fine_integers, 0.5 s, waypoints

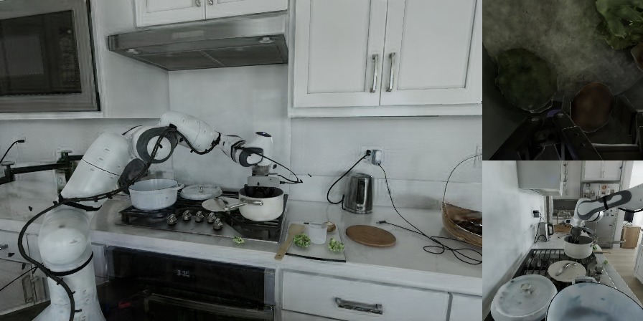R 738 93 83, 11 23 -97, -84 55 4, 47. Camera 52 -815 476, 54 83 -16, 84 -55 -1
73791,9298,8316,-13846,25809,2292,4722

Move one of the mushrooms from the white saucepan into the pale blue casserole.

73596,9182,7343,-15091,25806,2480,4692
